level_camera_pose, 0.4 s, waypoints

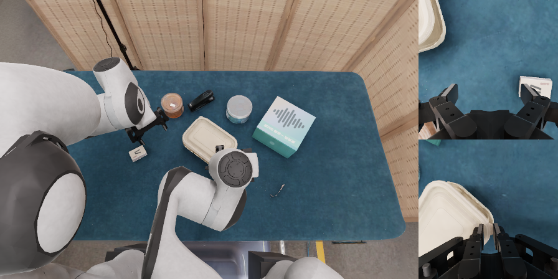R 33 743 205, -5 96 29, 7 29 -95, 13. L -201 767 325, 15 97 -17, -80 2 -60, 85. Camera 844, 0 93 37, 100 0 0
R508686301495596529507529405013 L450692331515597483420502440085

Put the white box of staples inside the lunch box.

R508686301494596529507529405000 L431693320500600500415500448085
